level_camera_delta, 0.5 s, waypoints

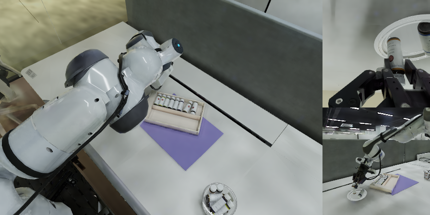R -134 775 824, -58 75 31, -49 -2 -87, 23. Camera 833, 0 79 61, 100 0 0

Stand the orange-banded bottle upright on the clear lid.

R502505501500500497482
